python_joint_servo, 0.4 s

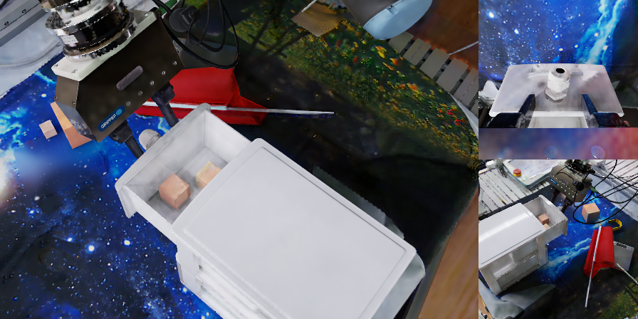R joints -24 -82 90 -86 -63 66, 547 40 185, 2 49 -87, -100 5 0, 55. Camera 775 327 754, -41 -28 -87, -61 79 4
arm.servo_j([-0.419, -1.437, 1.575, -1.502, -1.105, 1.144])
arm.gripper.move(0.055)

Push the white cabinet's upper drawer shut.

arm.servo_j([-0.383, -1.437, 1.602, -1.519, -1.049, 1.172])
arm.gripper.move(0.056)
